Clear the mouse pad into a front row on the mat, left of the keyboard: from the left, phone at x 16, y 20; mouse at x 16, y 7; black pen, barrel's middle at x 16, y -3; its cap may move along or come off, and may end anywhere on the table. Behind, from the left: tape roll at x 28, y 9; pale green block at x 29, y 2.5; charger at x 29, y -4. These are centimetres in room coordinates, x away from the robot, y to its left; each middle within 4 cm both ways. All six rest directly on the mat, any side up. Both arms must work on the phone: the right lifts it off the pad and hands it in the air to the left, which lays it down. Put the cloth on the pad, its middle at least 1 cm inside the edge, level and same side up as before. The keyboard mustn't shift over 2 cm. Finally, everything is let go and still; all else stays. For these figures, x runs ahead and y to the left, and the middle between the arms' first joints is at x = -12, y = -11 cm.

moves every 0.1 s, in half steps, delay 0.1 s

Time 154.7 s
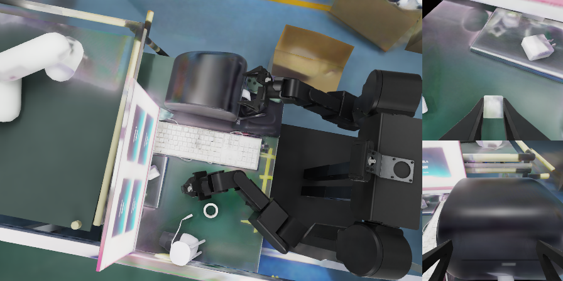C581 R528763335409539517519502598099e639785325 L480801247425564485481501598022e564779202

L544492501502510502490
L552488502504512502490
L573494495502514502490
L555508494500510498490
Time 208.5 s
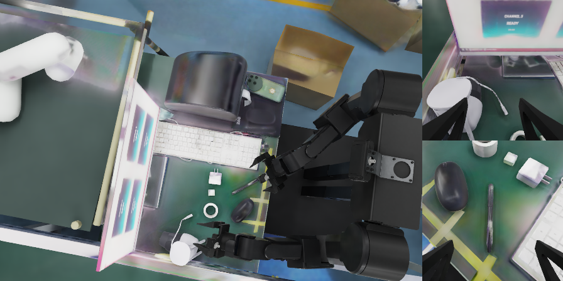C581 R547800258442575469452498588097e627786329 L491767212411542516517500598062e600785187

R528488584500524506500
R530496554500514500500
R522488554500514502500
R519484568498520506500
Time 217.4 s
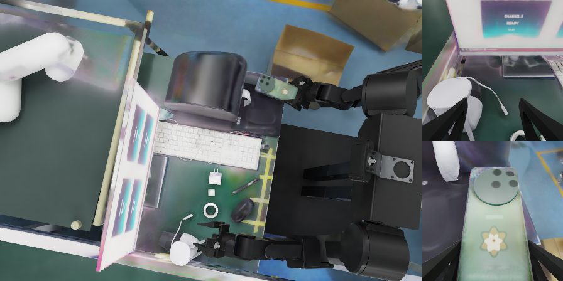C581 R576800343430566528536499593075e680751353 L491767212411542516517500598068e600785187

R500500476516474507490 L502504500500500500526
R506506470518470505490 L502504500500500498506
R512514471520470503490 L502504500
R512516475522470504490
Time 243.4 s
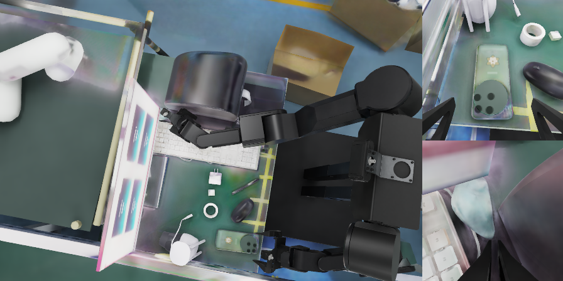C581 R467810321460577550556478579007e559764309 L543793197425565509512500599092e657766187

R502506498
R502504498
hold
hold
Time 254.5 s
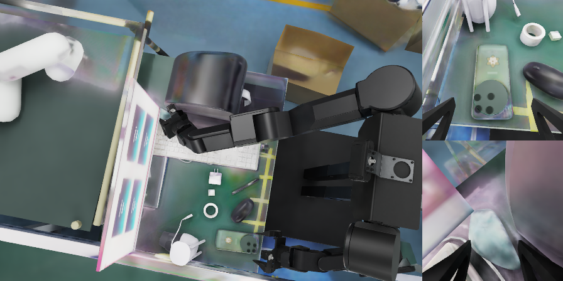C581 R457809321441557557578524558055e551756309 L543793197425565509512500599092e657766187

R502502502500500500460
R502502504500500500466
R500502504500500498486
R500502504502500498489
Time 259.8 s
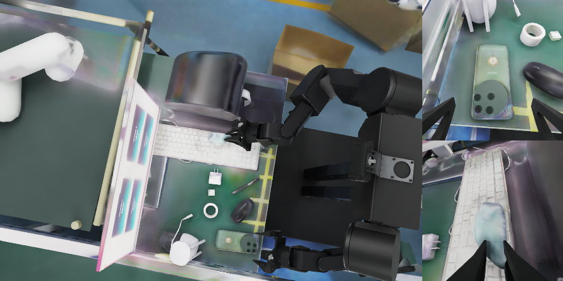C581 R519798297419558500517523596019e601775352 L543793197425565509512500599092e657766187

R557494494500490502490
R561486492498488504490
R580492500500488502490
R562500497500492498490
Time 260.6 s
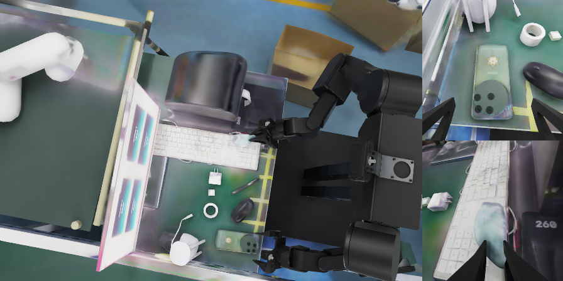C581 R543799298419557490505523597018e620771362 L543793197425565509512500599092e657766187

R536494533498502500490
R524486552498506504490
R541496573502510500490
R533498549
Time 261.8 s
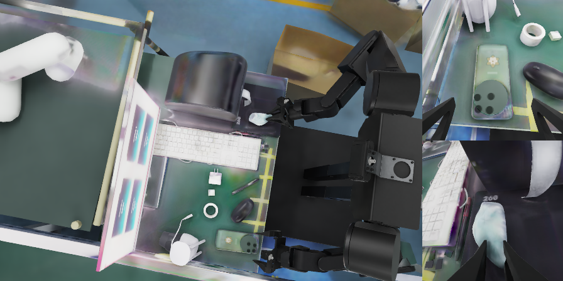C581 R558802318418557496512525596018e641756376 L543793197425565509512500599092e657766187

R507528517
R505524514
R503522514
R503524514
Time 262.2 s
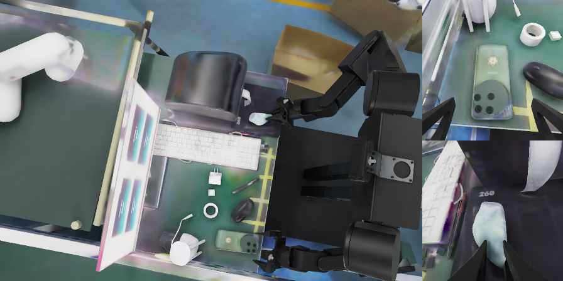C581 R558805319418557496512525596018e642756375 L543793197425565509512500599092e657766187

R503522512
R503516510
R501510508
R501506508
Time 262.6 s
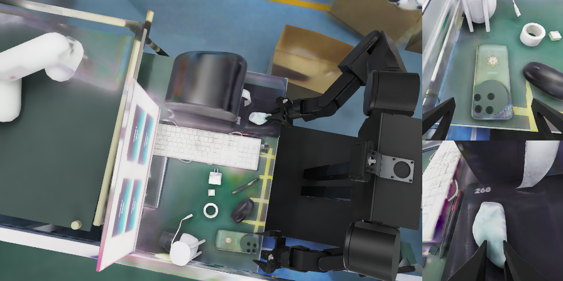C581 R559808320418558496512524596018e642756375 L543793197425565509512500599092e657766187

R501506508
R502506506
R502506506
R502504506
R502504504
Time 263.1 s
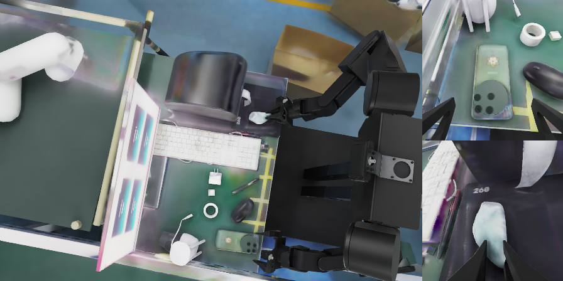C581 R559808321418558497513524596018e642756375 L543793197425565509512500599092e657766187

hold
hold
hold
R500502500500502500540
R500500500500502500540
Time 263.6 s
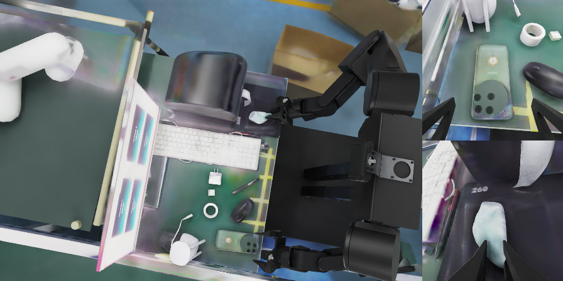C581 R559809321418558497513523596022e643756375 L543793197425565509512500599092e657766187

R498500498500500500535
R498498496498500500515
R498496496498500500505
R498496496
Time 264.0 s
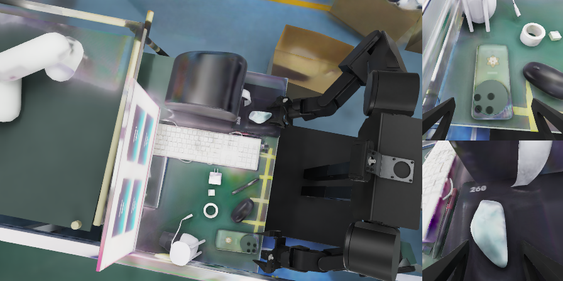C581 R559809322419558498514523596060e643756375 L543793197425565509512500599092e657766187

R496496496
R496496496
R498496498
hold
R502478498
R506456498
R511426493
R518412495
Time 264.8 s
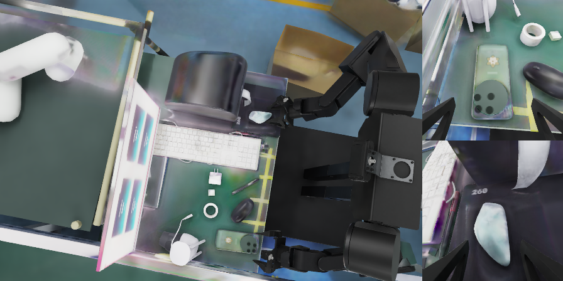C581 R559805321419559499516523596061e643756376 L543793197425565509512500599092e657766187

R524418496
R527426490
R519454491
R511478493
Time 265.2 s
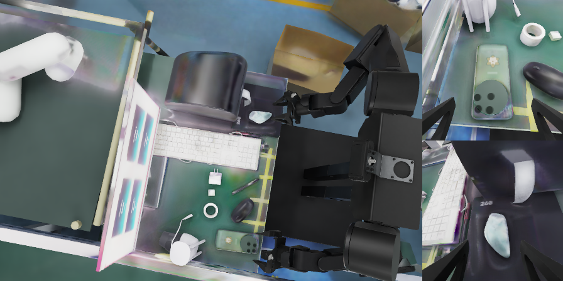C581 R562791321418558499516524596061e643752378 L543793197425565509512500599092e657766187

R508496501
R508498501
R508498501
R506496502
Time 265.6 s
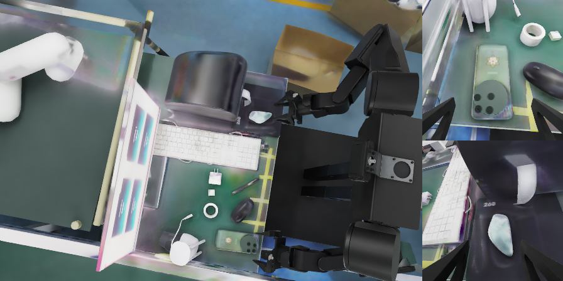C581 R563790320418557498515524596061e644751379 L543793197425565509512500599092e657766187

R504496502
hold
hold
hold
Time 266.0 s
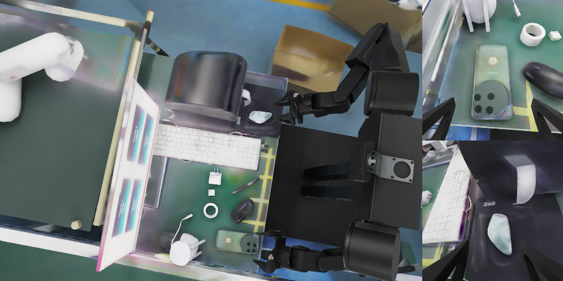C581 R563790321418557498514524596061e643751379 L543793197425565509512500599092e657766187

hold
hold
hold
hold
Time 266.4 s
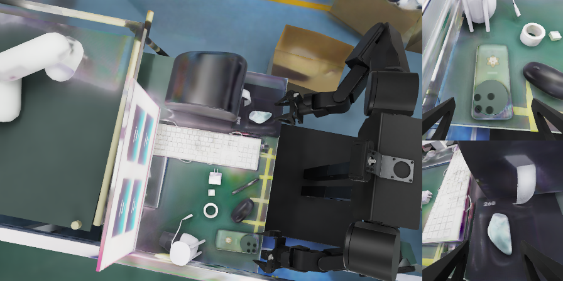C581 R563790321418558498514524596061e644751379 L543793197425565509512500599092e657766187

hold
hold
hold
hold
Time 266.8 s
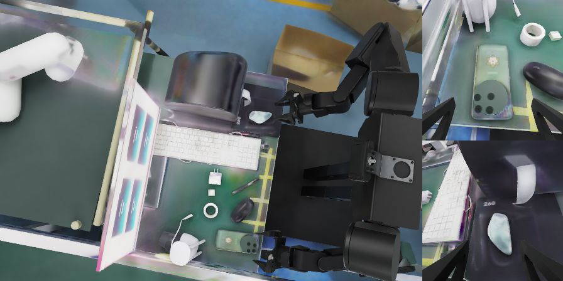C581 R563790321418558498514524596061e644751379 L543793197425565509512500599092e657766187

hold
hold
hold
hold
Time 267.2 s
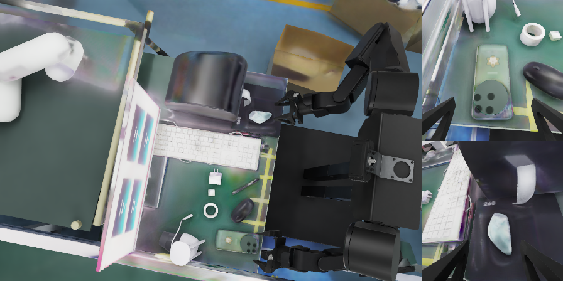C581 R563790321418558498514524596061e644751379 L543793197425565509512500599092e657766187

done
